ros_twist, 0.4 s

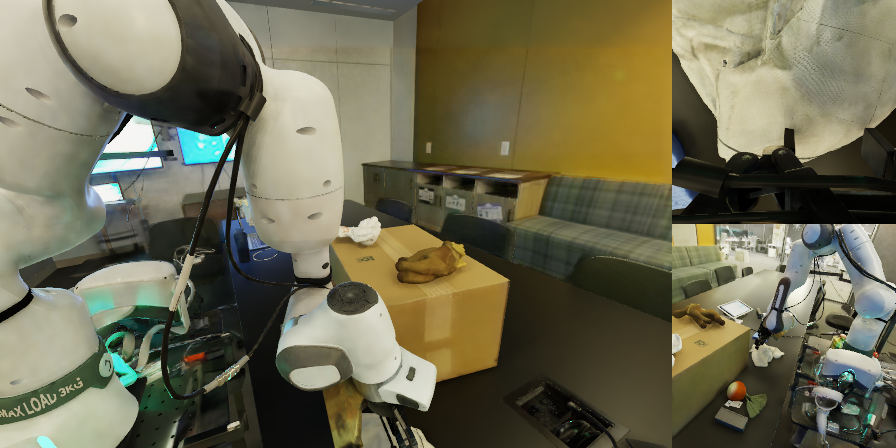R 492 -128 71, 26 2 -97, 16 99 6, 50. Camera 270 -430 613, 35 89 -31, 92 -38 -6

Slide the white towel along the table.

twist: {linear: {x: -0.002, y: 0.001, z: -0.002}, angular: {x: -0.01, y: 0.01, z: 0.01}}
gripper: {position: 0.085}
